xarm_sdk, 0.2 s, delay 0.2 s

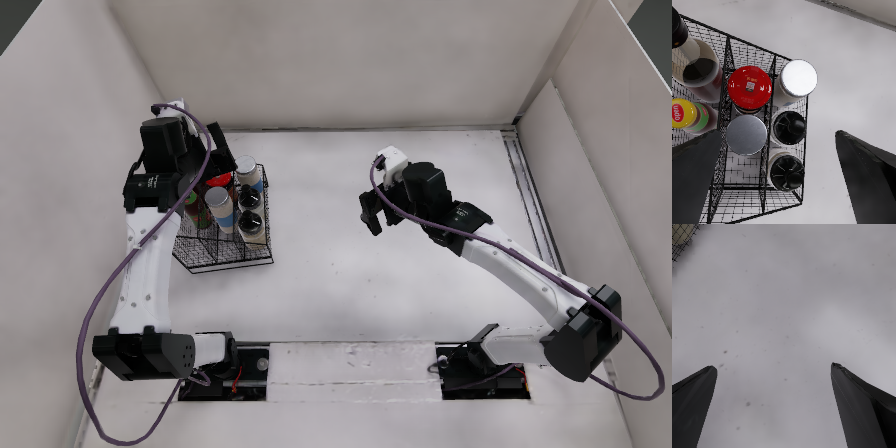R 307 -61 228, 65 53 -55, 62 -78 -1, 91. L 366 309 311, 84 3 -54, 18 -96 22, 92. Camera -147 33 940, 49 0 -87, -1 -100 -1
right.set_servo_cartesian([307.0, -60.9, 228.1, -178.6, -56.8, 37.3])
right.set_gripper_position(846)
left.set_servo_cartesian([365.8, 309.0, 311.5, 158.1, -54.0, 28.8])
left.set_gripper_position(850)

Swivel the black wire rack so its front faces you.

right.set_servo_cartesian([298.1, -120.3, 224.8, -177.9, -58.9, 28.7])
left.set_servo_cartesian([370.3, 364.9, 286.9, 171.2, -52.0, 15.1])
